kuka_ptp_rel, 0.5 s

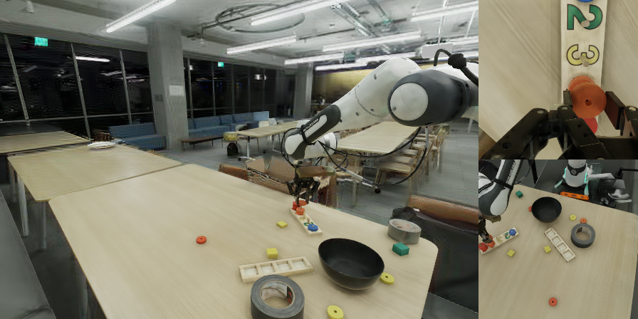R joints -11 36 -14 -92 9 128 10, 645 -268 74, 0 -1 -100, 62 78 -1, 36. Camera 189 554 508, 69 -68 -26, -71 -71 -1

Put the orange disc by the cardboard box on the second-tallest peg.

PTP_REL {A1 -0.43, A2 -0.11, A3 0.50, A4 -0.13, A5 -0.36, A6 0.11, A7 0.17}
GRIP(19.6)
